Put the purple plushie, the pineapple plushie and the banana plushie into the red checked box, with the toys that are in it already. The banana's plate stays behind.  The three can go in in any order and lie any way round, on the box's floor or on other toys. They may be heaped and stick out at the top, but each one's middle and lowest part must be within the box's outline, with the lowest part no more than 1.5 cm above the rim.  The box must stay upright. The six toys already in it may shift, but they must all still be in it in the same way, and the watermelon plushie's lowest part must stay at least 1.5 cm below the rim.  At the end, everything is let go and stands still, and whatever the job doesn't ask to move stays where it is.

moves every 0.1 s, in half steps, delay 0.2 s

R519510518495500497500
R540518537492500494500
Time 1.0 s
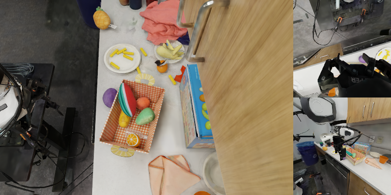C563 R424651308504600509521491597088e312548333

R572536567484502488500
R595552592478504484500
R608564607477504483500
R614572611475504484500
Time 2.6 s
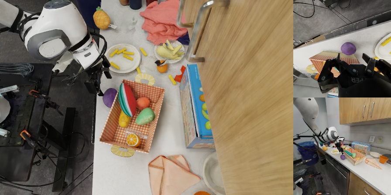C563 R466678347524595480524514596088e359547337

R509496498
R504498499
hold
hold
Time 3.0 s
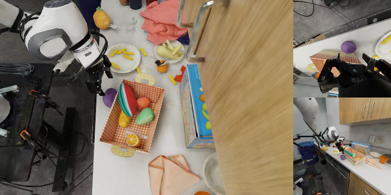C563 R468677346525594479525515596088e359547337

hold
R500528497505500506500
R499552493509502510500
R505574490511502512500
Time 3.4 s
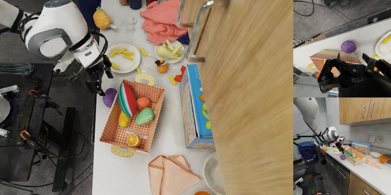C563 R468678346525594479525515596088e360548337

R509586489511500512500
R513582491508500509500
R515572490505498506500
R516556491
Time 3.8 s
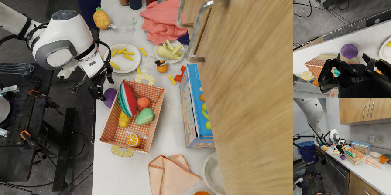C563 R468687345521596482526512596088e367550335

R513544491
R510526494
R507512496
R506504498499500499460
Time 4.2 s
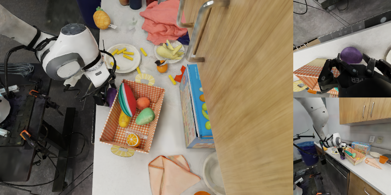C563 R469696344519597484525510596088e375554333

R503498497499500499460
R501498499499500499460
R500498497499500501460
R499500499499500501460
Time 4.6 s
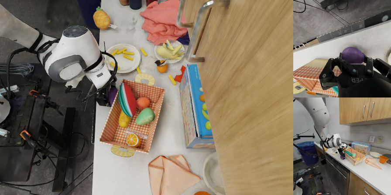C563 R470697344519597485525510596075e376554333

R497500500499500501460
R497500500499500501460
hold
hold
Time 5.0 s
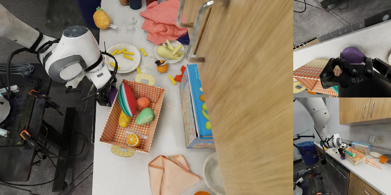C563 R470697343519597484525511596073e377554333

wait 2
R493472504
R487444509
R470400511501506501490
R454366511501510501490
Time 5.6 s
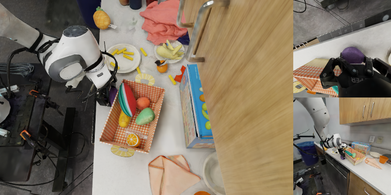C563 R470696344519597484525511596073e375554334

R450344488505522503490
R447336464508532503490
R478356424514548507490
R510382393519558507490
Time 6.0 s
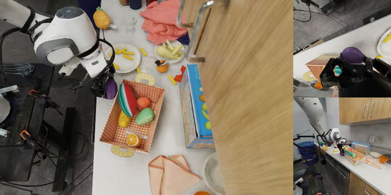C563 R468679345517597485534509593073e364549336

R548418370524564509490
R575448362525568510490
R589478365523568511490
R597500374523568514490
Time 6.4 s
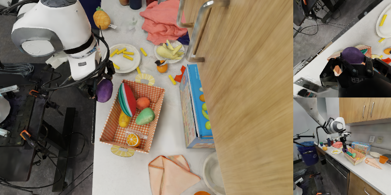C563 R469660330511599488561503579073e354546335

R590528402519554513490
R580544424516542510490
R555538460512526508490
R535524485510516505490
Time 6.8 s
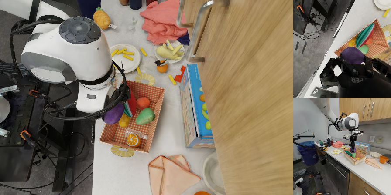C563 R480659310503600495582500557073e366550329

R518506500507508502490
R510496505507506502490
R504494504506504500490
R502496506506504500490
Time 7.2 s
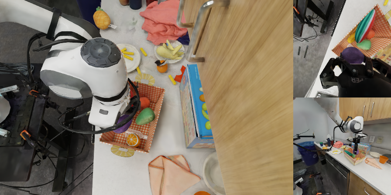C563 R485663306501600497587501550073e374553326

hold
hold
hold
hold
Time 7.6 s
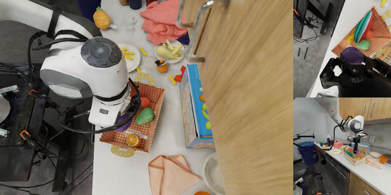C563 R485662306501600498587500549073e374554326

hold
hold
hold
hold
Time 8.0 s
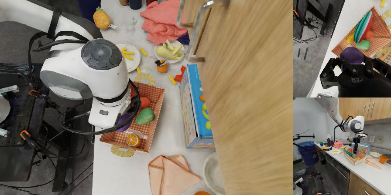C563 R485663306501600499588500548073e374554326

hold
R501528499
R501556499
R504582499
R506598498
R503602497
R502600496
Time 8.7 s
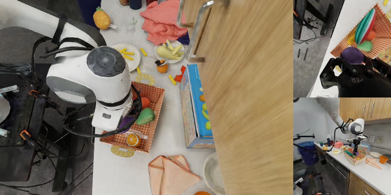C563 R485669307499600500588501548073e377556325

R499588496
R499576493
R499560493495498497490
R498548491495498497490
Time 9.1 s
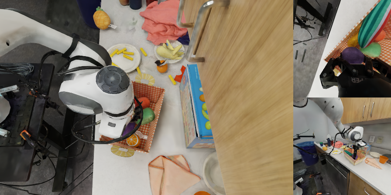C563 R486684307499600501588500548073e383560323

R498528491493498495516
R498520491493498495516
R496520493495498497516
R496520493495498497511
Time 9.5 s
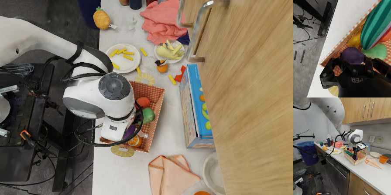C563 R486689307499600502588500548075e386562322

R496512493495498497500
R498506491493498495500
R496502493495498497500
R495500497494498500500
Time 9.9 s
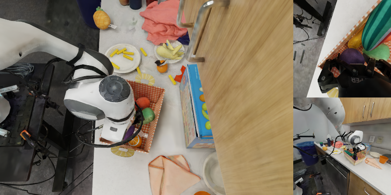C563 R486691307499600502588500548088e387562322

R494498500
R496496501
R497494500
R496494498
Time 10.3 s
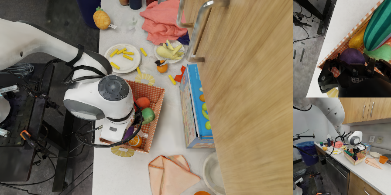C563 R486692306500600500587500549088e387562322

R496466498
R497438500
R496402501500500497500
R493376504503500497500
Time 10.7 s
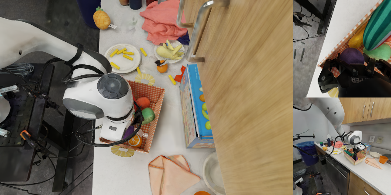C563 R486690306501600499587500549088e385561323

R485376532506498500500
R479388561510498502500
R471426619518498511500
R466458664524498519500
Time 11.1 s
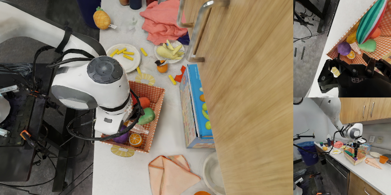C563 R487674306504600497587498549088e378556325

R464484692527498524500
R465494699528498526500
R469496698529498527500
R473494697529498527500
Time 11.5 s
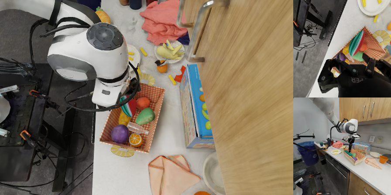C563 R482666328497600505587500550088e374553330

R478496696529498530500
R483500699529500530500
R486504699529500530500
R487506700529498530500
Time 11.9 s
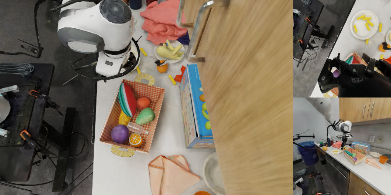C563 R475665357485598515586505552088e375554335

R487506703529498533500
R487506703529498533500
R489506705529498533500
R489506705529500533500
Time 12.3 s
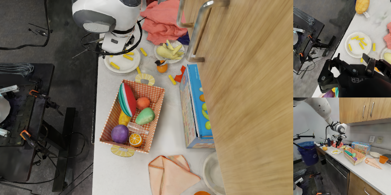C563 R470667385473593524584511553088e382558339

R486508705531500532500
R484508703529500530500
R480512699528500529500
R476516694525500526500
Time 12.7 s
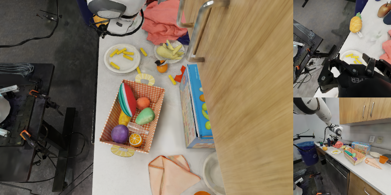C563 R465669414461586532582516555088e390565345

R480514665523500523500
R486512635520500520500
R500502588518502514500
R512492553515504511500
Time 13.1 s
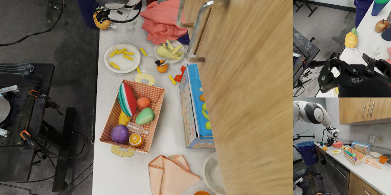C563 R459673439453580537579520558088e397574353

R518486529514504509500
R517482522512504508500
R513482521512504508500
R509484519512502508500
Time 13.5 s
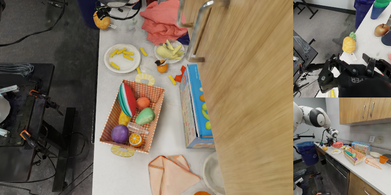C563 R458675446452579538579520558088e399578356

R508488515509502508500
R505492509508500506500
R503496503505498503500
hold
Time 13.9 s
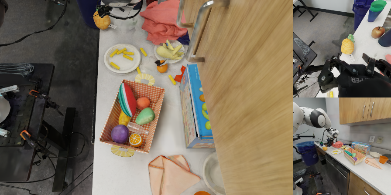C563 R459673448451576542580520557088e400579356

hold
hold
hold
hold
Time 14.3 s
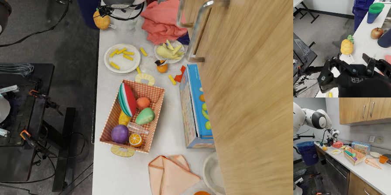C563 R460673448450575543579520558088e401580355

hold
hold
hold
hold
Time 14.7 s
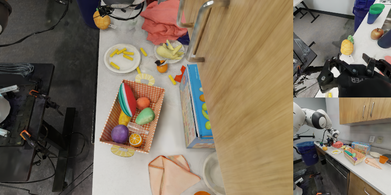C563 R460673448449575543579520558088e401580356

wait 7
R486524505
R475550511
R465568523
R460578536
R457578548
R458576555
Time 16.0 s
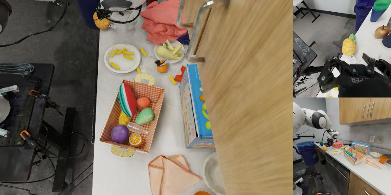C563 R456679448448575542578521559088e401580356

R464570553
R471564549
R479552543
R485542537504504499500
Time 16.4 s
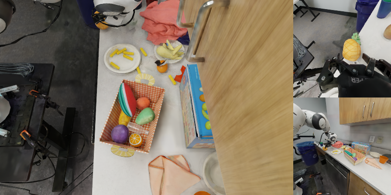C563 R448689453448575541578521559088e401582359

R495528531504504499500
R501518526504504499500
R506510524504504499460
R507508523504504499460
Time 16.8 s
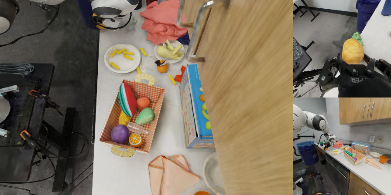C563 R445694456448575540578522559088e401583361

R507508523504504499460
R507508523504504499460
R506510519503502497460
R505508514503500497460
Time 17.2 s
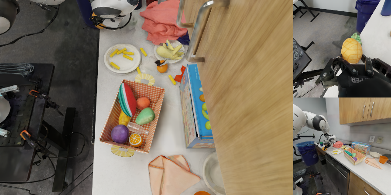C563 R445694457449575541578521559070e401583361

R504506510501500499460
R504504507
R504504504
R504504502
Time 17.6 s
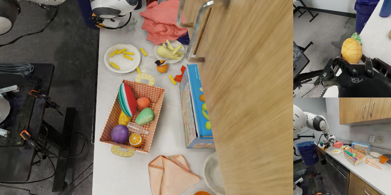C563 R445695458449575543579520559070e402584361

R503504500
R516484485
R530462474
R550430448500498497490
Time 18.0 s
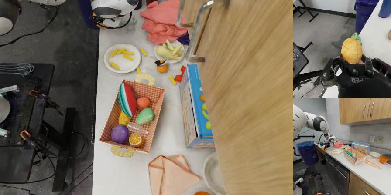C563 R446695459450575543579519558070e402584361

R563402426500494497490
R567390385498490491490
R564390355492488485490
R552406326487488479490
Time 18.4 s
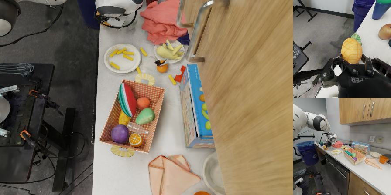C563 R454688455452575545580516558070e402583359

R540422313482488476490
R527436303479488476490
R515444300478488475490
R511448298476490476490
